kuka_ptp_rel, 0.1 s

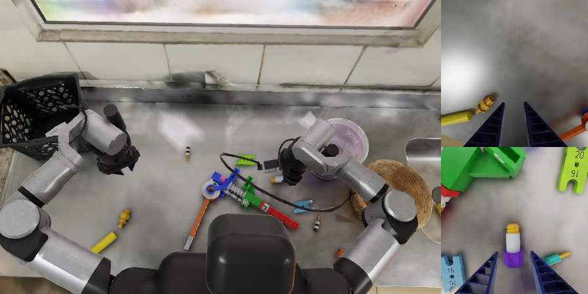R joints -71 -62 55 -96 92 -86 40, 400 -190 56, -3 19 -98, 99 16 0, 43. L joints -88 89 -74 -99 104 86 27, 367 330 143, 3 2 -100, 50 -87 0, 27. Camera 7 32 1181, 40 0 -92, 3 -100 1

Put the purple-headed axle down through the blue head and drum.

R: PTP_REL {A1 -1.25, A2 -0.20, A3 3.83, A4 0.53, A5 -0.88, A6 3.16, A7 -0.13}
R: GRIP(43.3)
L: GRIP(27.4)
